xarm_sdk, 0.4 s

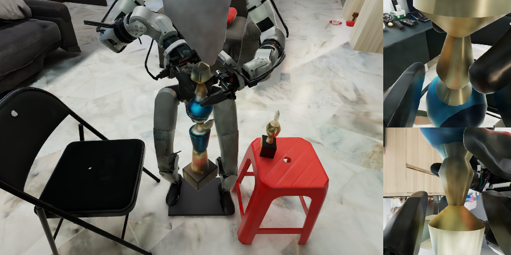R 296 7 480, 65 56 -52, -65 76 1, 49. L 295 9 439, 35 -91 -22, -94 -35 -1, 59. Camera 803 -11 798, -73 -1 -68, 0 100 -1
right.set_servo_cartesian([295.7, 6.6, 479.8, 179.1, 58.7, -140.0])
right.set_gripper_position(555)
left.set_servo_cartesian([295.5, 9.4, 438.9, -178.6, -77.4, -70.6])
left.set_gripper_position(670)

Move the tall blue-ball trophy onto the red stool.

right.set_servo_cartesian([295.4, 6.7, 479.8, 179.1, 58.8, -140.0])
right.set_gripper_position(76)
left.set_servo_cartesian([297.1, 10.2, 438.3, -178.2, -77.2, -70.5])
left.set_gripper_position(0)
